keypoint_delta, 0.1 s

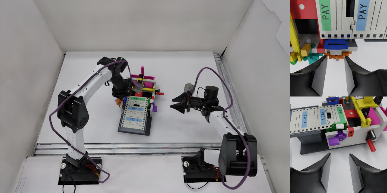R 144 785 447, -94 18 30, 30 1 95, 32. L -122 806 506, 34 94 -4, -14 0 -99, 34. Camera 946, 0 85 53, 100 0 0

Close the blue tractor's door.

R500500500499500496501500504 L504513499499501504498501495
